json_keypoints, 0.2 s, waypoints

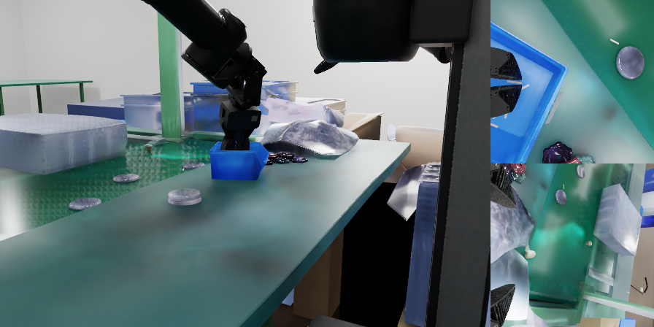R 268 -455 227, 76 29 -58, 36 -93 1, 92. L 319 -46 15, 27 -23 -94, -63 -78 1, 4. Camera -196 867 257, 45 -86 -22, -88 -47 0
{"right": {"points": [176.1, -489.1, 296.3, 247.3, -402.3, 225.9, 287.7, -507.2, 227.2]}, "left": {"points": [286.6, -18.9, 127.2, 311.2, -55.5, 15.0, 326.6, -36.5, 14.8]}}

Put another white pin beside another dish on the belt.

{"left": {"points": [284.8, -14.8, 123.1, 310.0, -48.9, 10.5, 322.6, -33.4, 10.3]}}
